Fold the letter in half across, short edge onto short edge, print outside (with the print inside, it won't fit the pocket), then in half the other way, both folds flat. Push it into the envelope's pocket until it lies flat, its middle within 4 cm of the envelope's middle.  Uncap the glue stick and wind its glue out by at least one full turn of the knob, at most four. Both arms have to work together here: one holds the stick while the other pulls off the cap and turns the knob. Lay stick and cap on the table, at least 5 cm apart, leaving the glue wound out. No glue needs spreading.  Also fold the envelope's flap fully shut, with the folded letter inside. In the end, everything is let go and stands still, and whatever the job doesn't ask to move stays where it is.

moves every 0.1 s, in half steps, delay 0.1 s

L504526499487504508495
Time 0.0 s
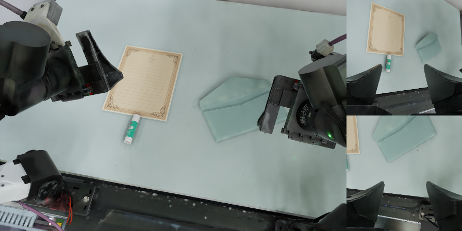C560 R557627320495577563597520483084 L468611339537551578589455487084

L508552499475510517495
L512576498464514527492
L513586495461516530495
L516584489460520528492
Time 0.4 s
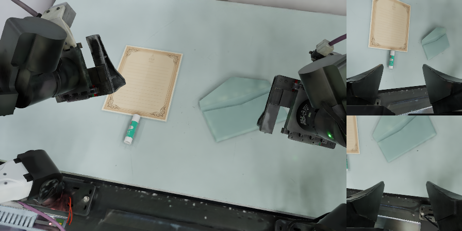C560 R557627320495577563597520483084 L469619340534563570592462490077

L514580487460520526494
L512580488460520526491
L512580488460520528494
L512578488460520526492
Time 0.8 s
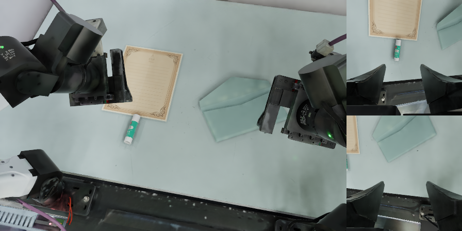C560 R557627320495577563597520483084 L472635340525584549597477489066

L510576490460520526495
L511570492462518523492
L511566496464518523494
L512534500476514513500
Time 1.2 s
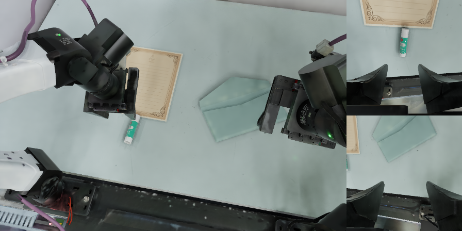C560 R557627320495577563597520483084 L472650337513596526598491485057

L515526505481512510495
L516520507483512507495
L516526507481510510500
L511518504485508507500
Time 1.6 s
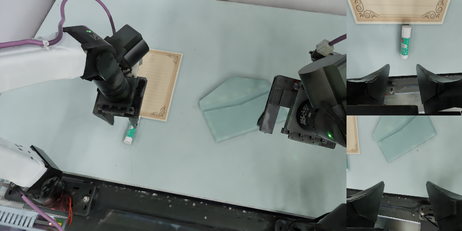C560 R557627320495577563597520483084 L474655337507599515598496481052

L509512504489506506495
L509506506491506504495
L512508508491506504500
L509510504489506504500
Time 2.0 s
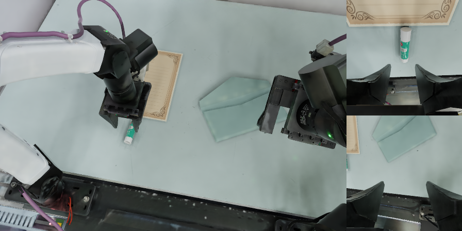C560 R557627320495577563597520483084 L474659337503600508598499479048

L507508503491506504500
L507506505491506504500
L507506503491504504500
L507502503493504503500
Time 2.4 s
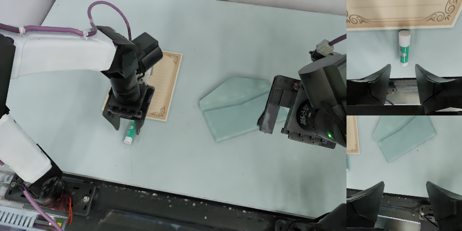C560 R557627320495577563597520483084 L475663337499600502597501476048

L507496503
L507490503
L507488503
L505490503
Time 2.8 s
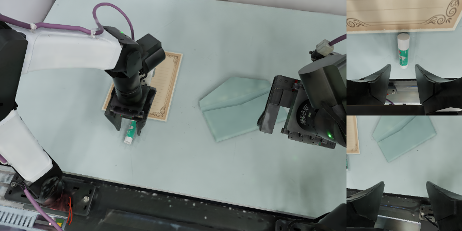C560 R557627320495577563597520483084 L475664338498600501597502476048

L505490503
L502490502
L500494498
L495498495
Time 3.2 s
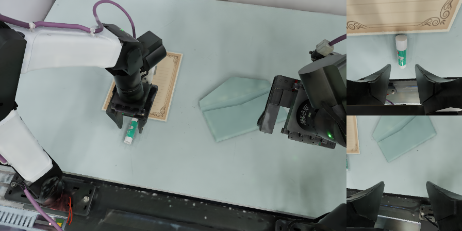C560 R557627320495577563597520483084 L477663339499600501597501475048

L495500495
L497500496
hold
hold
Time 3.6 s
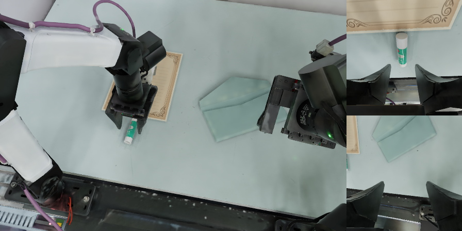C560 R557627320495577563597520483084 L476663338499600500597501475048

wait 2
L500514500500500500492
L498526500500500500492
L498528500500500500494
L496534499
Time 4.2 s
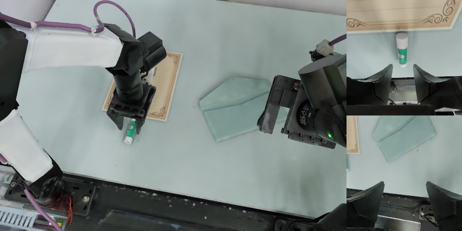C560 R557627320495577563597520483084 L476663338498600500597502475040

L496534499
L496534499
L498528500
L498528500
